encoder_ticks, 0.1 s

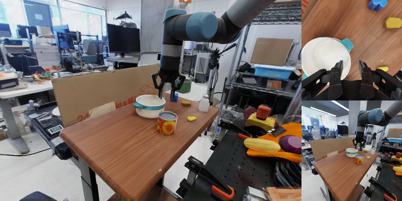R joints -199 -64 107 -133 -90 27, 583 -60 80, 0 0 -100, -72 -69 0, 36. Camera 256 416 282, 60 -70 -38, -74 -67 7
-218,1318,3268,538,1026,2357,36

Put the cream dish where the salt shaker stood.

-218,1327,3271,525,1027,2358,36
